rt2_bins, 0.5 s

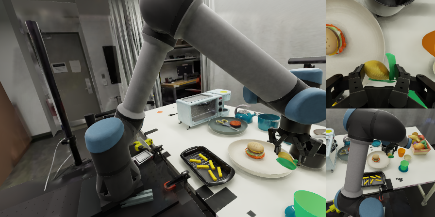R 564 -266 109, -1 0 -100, 3 -100 0, 52. Camera 9 -432 478, 41 86 -30, 87 -47 -14

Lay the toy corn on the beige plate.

0 125 142 126 128 128 128 217
